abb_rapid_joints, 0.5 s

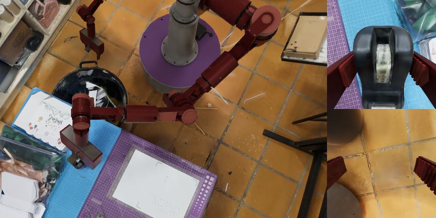R joints 116 -76 -88 -77 17 51 -8, 423 -399 -443, 31 0 -95, 2 -100 1, 92. L joints -18 97 -41 -52 -30 92 -43, 853 162 75, 43 1 -90, 2 -100 0, 56. Base. Camera 651 418 1062, -16 -14 -98, -66 76 0
T_ROB_R: MoveAbsJ [116.0,-76.4,-87.8,-77.1,16.6,51.5,-7.9], vmax, fine, tool0;
T_ROB_R: g_MoveTo 92.0;
T_ROB_L: MoveAbsJ [-18.3,97.0,-41.1,-52.0,-30.1,92.0,-42.7], vmax, fine, tool0;
T_ROB_L: g_MoveTo 56.2;
Set_base [0.0,0.0,0.0];

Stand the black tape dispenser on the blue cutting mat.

T_ROB_L: MoveAbsJ [-15.6,96.5,-40.7,-51.9,-29.7,89.5,-42.5], vmax, fine, tool0;
T_ROB_L: g_MoveTo 15.2;
